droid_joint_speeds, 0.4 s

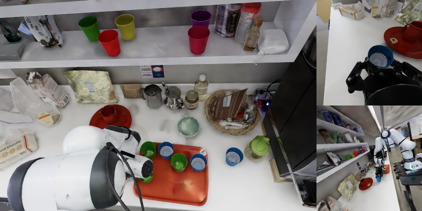R joints 7 29 0 -138 112 134 16, 482 182 51, 34 72 -61, 90 -43 0, 69. Camera 138 -199 1029, 56 12 -82, 7 -99 -11

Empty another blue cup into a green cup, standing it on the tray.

[0.00, -0.15, 0.01, -0.06, -0.08, 0.03, 0.11, 0.67]
